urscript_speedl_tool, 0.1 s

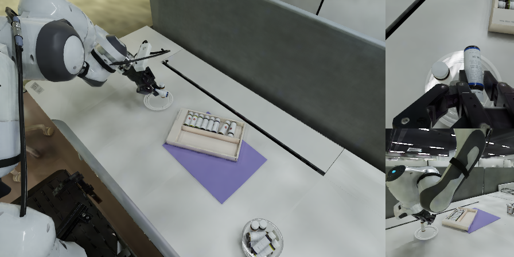R -157 754 789, 59 81 0, -11 9 -99, 23. Camera 833, 0 79 61, 100 0 0

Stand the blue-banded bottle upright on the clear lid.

speedl(in_tool([0.024, 0.000, -0.018, -0.03, -0.62, 0.26]), a=5)
rq_move(254)
